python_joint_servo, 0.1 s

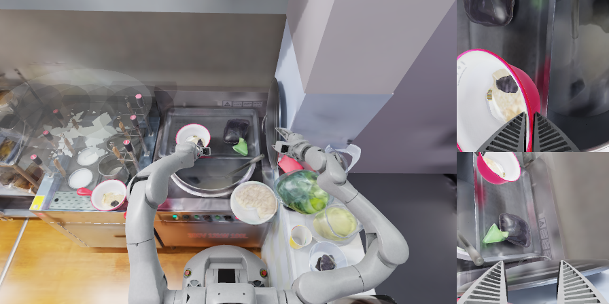R joints 21 -79 -75 -121 21 -35 41, 685 -220 432, 76 33 -57, 63 -14 76, 70. L joints -53 11 156 -77 -76 23 -15, 759 184 207, 57 3 -82, -82 -4 -57, 9. Camera -94 25 1429, 57 -2 -82, -1 -100 2
right.servo_j([0.375, -1.370, -1.317, -2.108, 0.373, -0.616, 0.715])
right.gripper.move(0.070)
left.servo_j([-0.925, 0.184, 2.724, -1.349, -1.323, 0.403, -0.265])
left.gripper.move(0.009)

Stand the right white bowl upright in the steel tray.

right.gripper.move(0.071)
left.servo_j([-0.798, 0.194, 2.723, -1.133, -1.201, 0.275, -0.373])
left.gripper.move(0.000)
